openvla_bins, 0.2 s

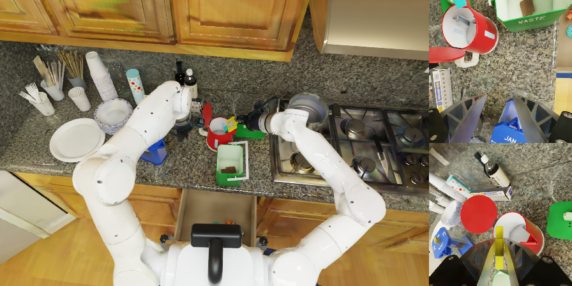R 97 -99 1108, -58 -14 81, 80 12 59, 9. L -110 -42 1069, 5 31 95, -16 94 -30, 34. Camera 1113, 1 -55 -83

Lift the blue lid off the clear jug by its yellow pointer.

126 125 132 123 143 130 0 115 128 128 127 121 137 114
